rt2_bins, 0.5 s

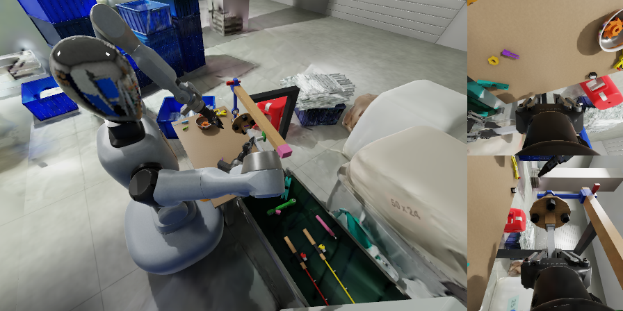R 506 -24 618, 81 59 1, -1 0 100, 18. L 426 183 591, 58 -16 -80, 35 93 7, 32. Camera 75 -585 1304, 32 57 -76, 87 -49 0

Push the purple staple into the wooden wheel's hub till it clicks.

0 128 128 128 128 128 128 255 115 121 114 141 133 95 176
